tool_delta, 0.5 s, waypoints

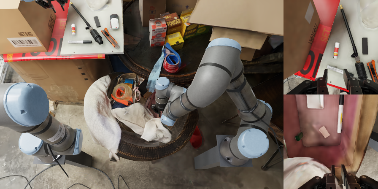R 112 1285 412, 4 96 -29, 95 -13 -29, 17. L -383 689 725, -5 99 16, 95 0 32, 35. Camera 1137, -1 92 40, 100 1 0

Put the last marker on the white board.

R586497589466527516499 L500500500500500500499
